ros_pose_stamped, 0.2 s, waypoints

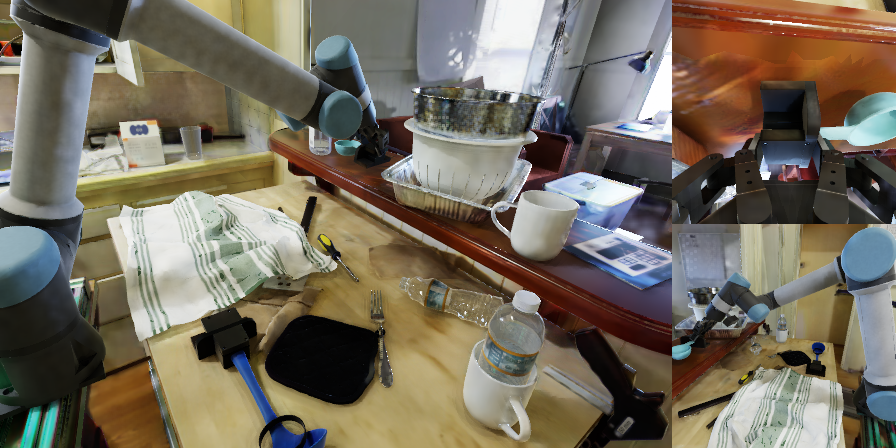R 741 89 231, 61 21 -76, -16 98 14, 43. Camera 117 -603 472, 53 71 -45, 81 -58 4
pose: {position: {x: 0.7407, y: 0.0894, z: 0.2307}, orientation: {x: -0.053, y: 0.938, z: 0.095, w: 0.329}}
gripper: {position: 0.0428}

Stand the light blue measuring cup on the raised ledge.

pose: {position: {x: 0.7415, y: 0.0908, z: 0.2275}, orientation: {x: -0.053, y: 0.938, z: 0.095, w: 0.328}}
gripper: {position: 0.0027}
